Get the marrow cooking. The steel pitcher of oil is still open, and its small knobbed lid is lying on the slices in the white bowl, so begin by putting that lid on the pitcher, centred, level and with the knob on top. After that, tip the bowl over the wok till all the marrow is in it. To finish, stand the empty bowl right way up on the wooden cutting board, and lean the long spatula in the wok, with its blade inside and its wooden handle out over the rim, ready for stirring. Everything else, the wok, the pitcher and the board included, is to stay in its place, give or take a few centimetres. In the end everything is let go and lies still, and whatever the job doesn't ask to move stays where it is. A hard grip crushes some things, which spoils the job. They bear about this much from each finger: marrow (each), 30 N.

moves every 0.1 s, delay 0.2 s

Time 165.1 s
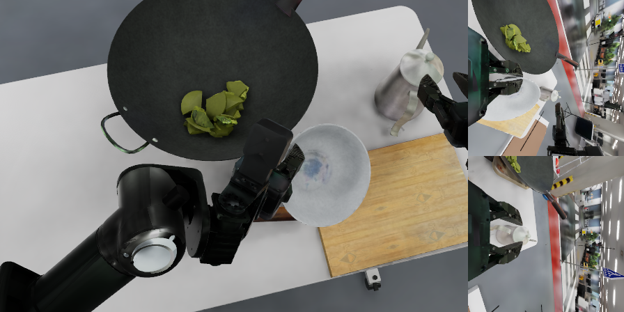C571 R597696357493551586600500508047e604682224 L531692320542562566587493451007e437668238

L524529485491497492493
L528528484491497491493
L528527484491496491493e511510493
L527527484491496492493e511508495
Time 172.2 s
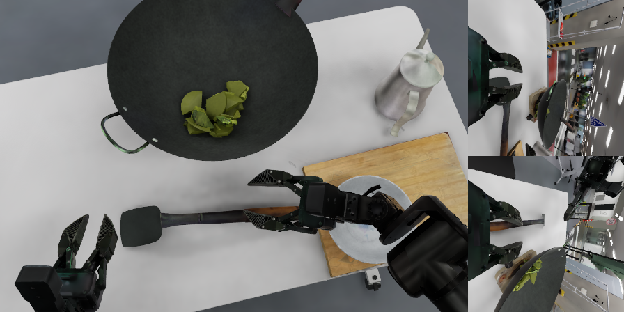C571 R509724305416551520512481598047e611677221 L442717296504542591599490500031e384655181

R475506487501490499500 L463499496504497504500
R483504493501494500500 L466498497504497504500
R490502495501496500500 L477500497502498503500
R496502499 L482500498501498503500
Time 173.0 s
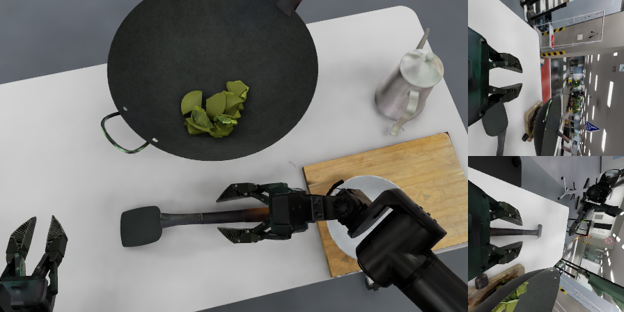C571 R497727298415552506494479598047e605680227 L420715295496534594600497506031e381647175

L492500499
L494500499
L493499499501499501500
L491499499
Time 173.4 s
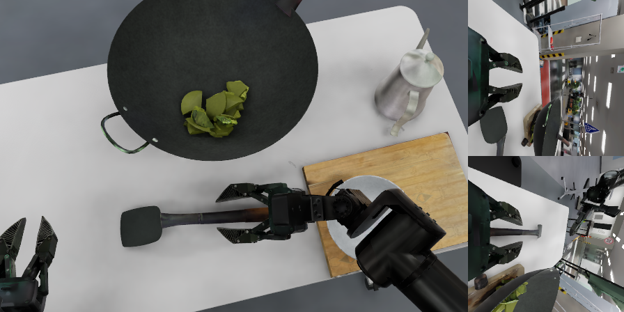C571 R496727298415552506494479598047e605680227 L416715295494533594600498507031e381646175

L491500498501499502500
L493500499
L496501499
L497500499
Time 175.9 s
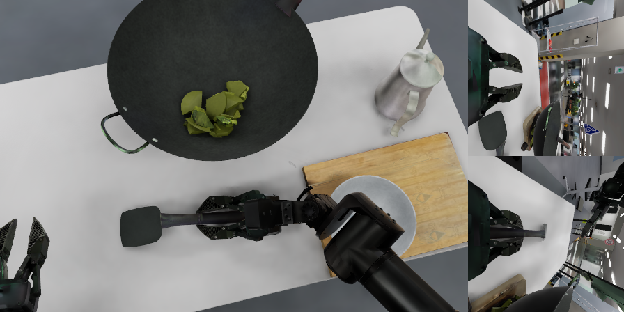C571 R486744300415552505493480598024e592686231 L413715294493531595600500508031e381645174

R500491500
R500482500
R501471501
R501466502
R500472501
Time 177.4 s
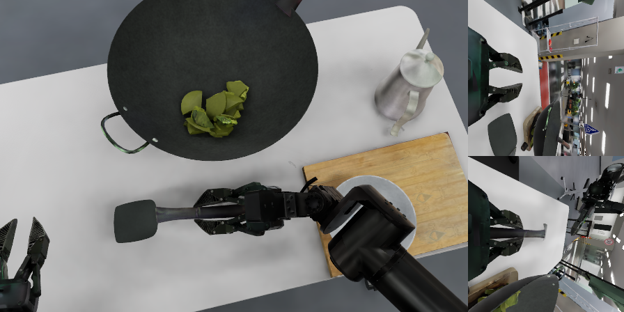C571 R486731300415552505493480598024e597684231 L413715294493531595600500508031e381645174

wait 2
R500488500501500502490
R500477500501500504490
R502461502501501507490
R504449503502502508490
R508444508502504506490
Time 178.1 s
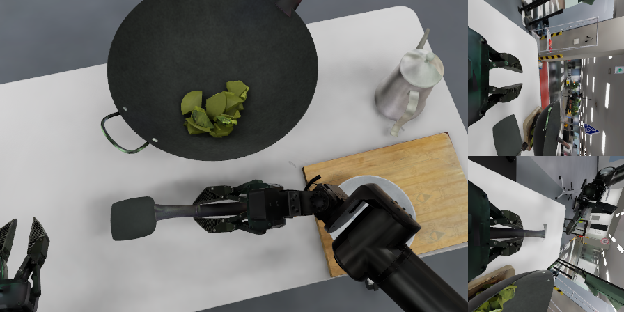C571 R486723300413548505494479598024e598683230 L413715294493531595600500508031e381645174

R510443513501505505490
R512449521500507503490
R514456527499509502490
R513467531499509500490
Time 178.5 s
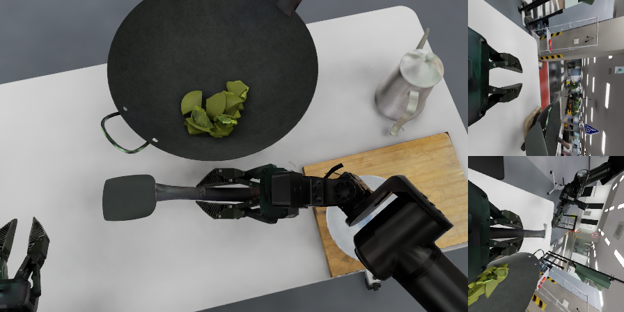C571 R490702303409541511502479598024e603680230 L413715294493531595600500508031e381645174

R513477532499508498490
R512486533498508497490
R513491535498509496490
R512497536498509495490
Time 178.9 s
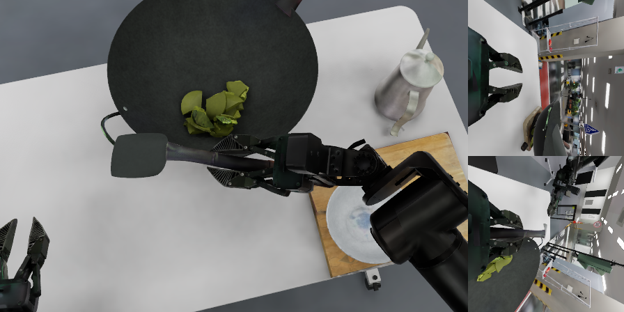C571 R495691315412543520513482597024e603677235 L413715294493531595600500508031e381645174

R510500536498508495490
R509504535498508494490
R510506535497508493490
R509507534497508493490
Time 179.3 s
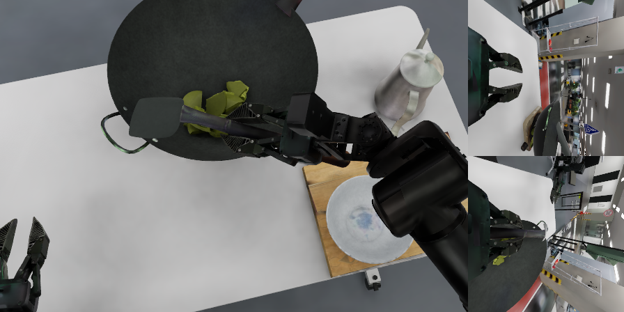C571 R501690329419550529524484596024e600674243 L413715294493531595600500508031e381645174

R509509535498508493490e483493520
R508511534498508492490
R507513532497508491490
R507514532497508490490
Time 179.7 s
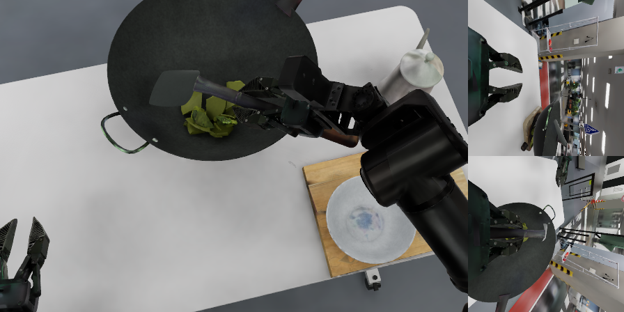C571 R506694343428560536534485593024e595671251 L413715294493531595600500508031e381645174

R508516531497509489490
R504510518498505493490
R501511513498505492490
R503516514498507489490
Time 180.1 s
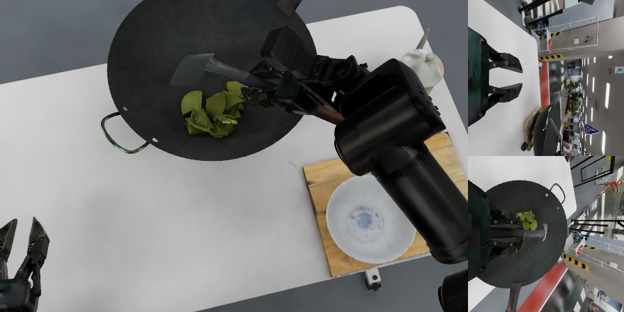C571 R510700355442571540542484589024e588666260 L413715294493531595600500508031e381645174

R500514512498505490490
R500512507499503494490
R500512504500502496490
R500512501500501497490
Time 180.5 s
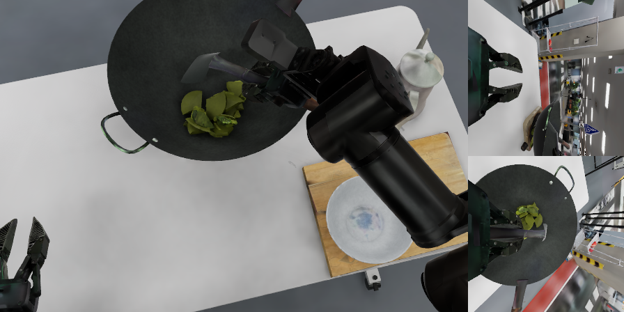C571 R511706359454579541546481587024e582663264 L413715294493531595600500508031e381645174

R500510501
R500509502500501498490
R500509501
R499508500
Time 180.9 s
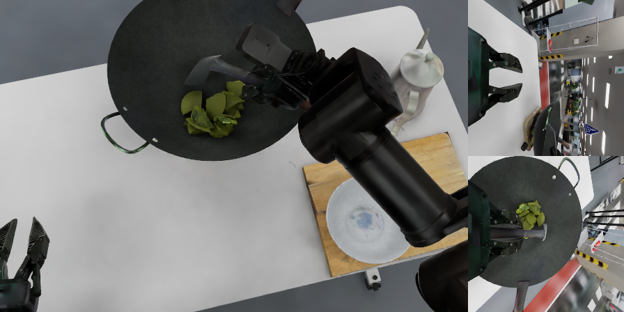C571 R512710360457580542547480586024e580663265 L413715294493531595600500508031e381645174

R500508501
R500507500
R499503500
R499500501
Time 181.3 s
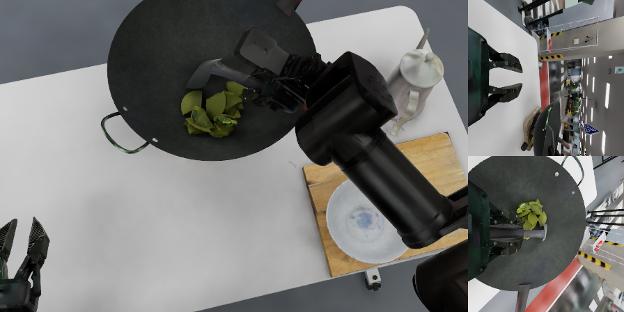C571 R512713359458581542547480586024e579664264 L413715294493531595600500508031e381645174

hold
hold
hold
hold
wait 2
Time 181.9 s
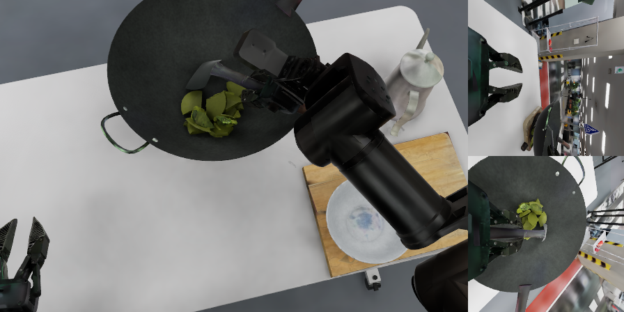C571 R511713359458581542547480586024e579664264 L413715294493531595600500508031e381645174

R500502501
R500504501
R500503500500500500532
R500501499500500500532
R500501499500500500528
R500501498499500500512
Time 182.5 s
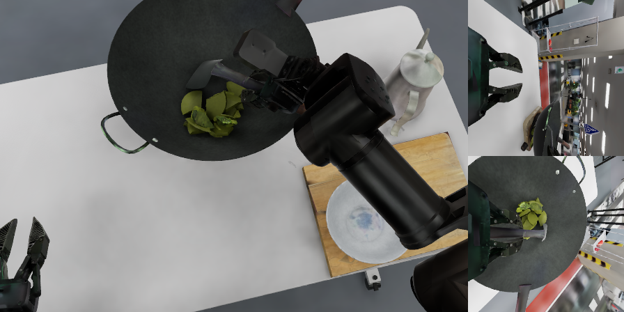C571 R511714360458581542547479586034e579664264 L413715294493531595600500508031e381645174

R503494495499500500507
R505486494
R510472492500500500510
R513462490500500500508
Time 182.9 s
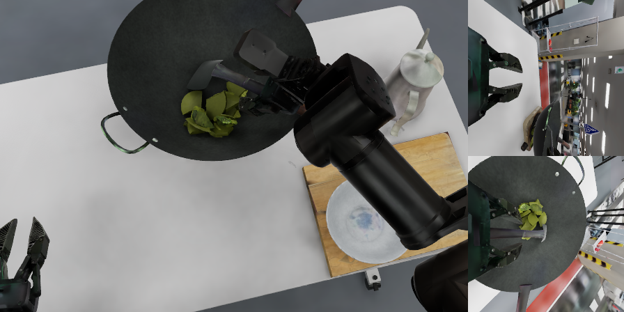C571 R512712359458581542547480586055e580664264 L413715294493531595600500508031e381645174

R514454490501500501513
R515453488501500500510
R513458490501500500512
R511462491501500500508
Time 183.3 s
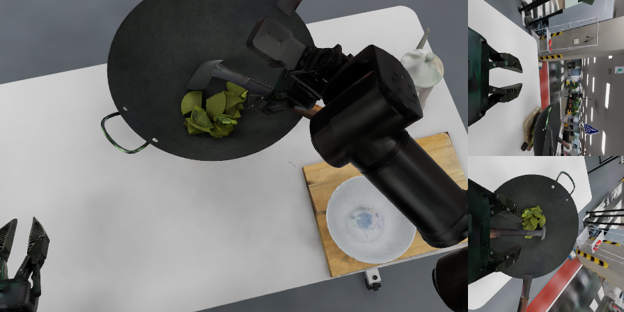C571 R517698354458581541548481586067e585660265 L413715294493531595600500508031e381645174

R509475493501500500507
R506483497
R503494497
R502497499
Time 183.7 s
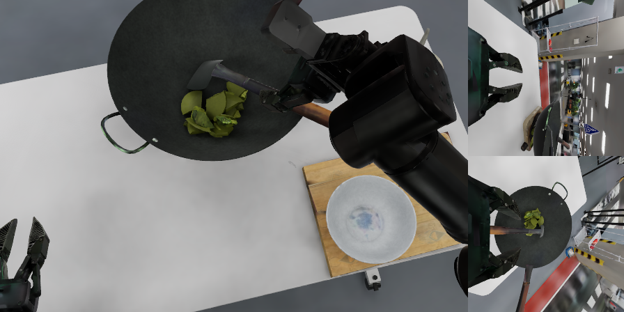C571 R520685351458580543548479585077e590654266 L413715294493531595600500508031e381645174

hold
hold
hold
hold
hold
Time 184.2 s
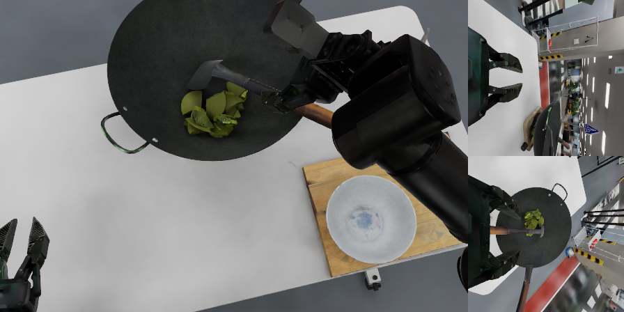C571 R521684350458580543548479585079e590654266 L413715294493531595600500508031e381645174

hold
hold
hold
hold
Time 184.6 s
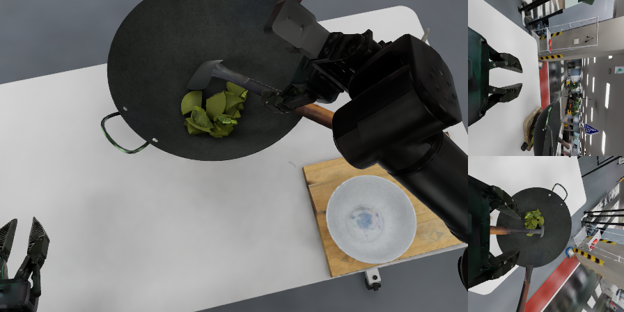C571 R521684350458580543548479585079e591653266 L413715294493531595600500508031e381645174

hold
hold
hold
hold
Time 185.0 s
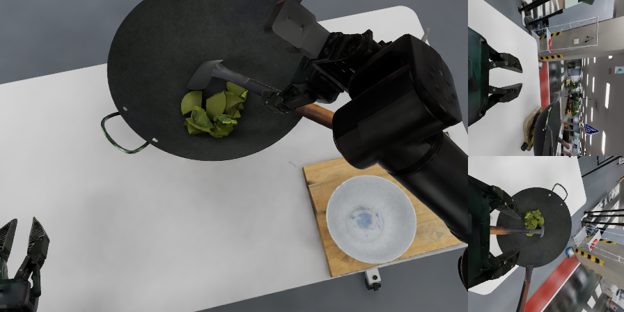C571 R521684350458580543548479585079e591653266 L413715294493531595600500508031e381645174

hold
hold
hold
hold
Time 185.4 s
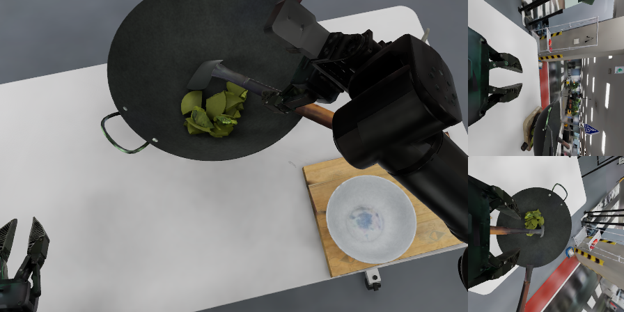C571 R521684350458580543548479585079e591653266 L413715294493531595600500508031e381645174

done
